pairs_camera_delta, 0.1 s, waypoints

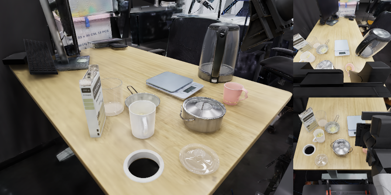R 279 -140 494, -52 22 83, 75 -34 56, 58. Camera 348, -2 -87 -49

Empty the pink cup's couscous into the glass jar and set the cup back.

position x=+27 y=+35 z=+11 rotation rx=+2.6 ry=+1.6 rz=+3.0 grip=-1
